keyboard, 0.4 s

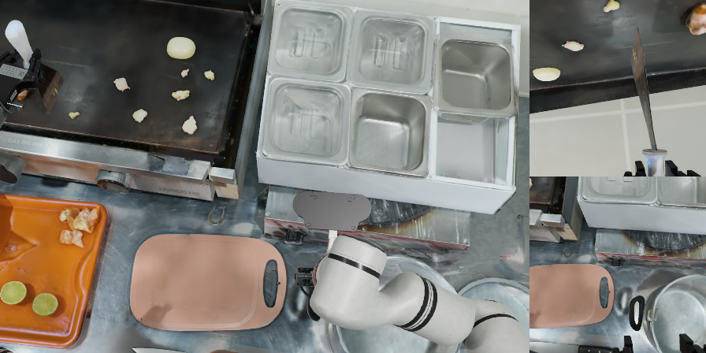R 93 910 243, 1 97 25, 100 0 -5, 53. L -430 894 650, 22 20 95, -97 -8 24, 26. Camera 1329, 0 91 42, 100 0 0

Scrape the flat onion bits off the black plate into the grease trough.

L> a6 f8 w5 k2 q1 l1 x26
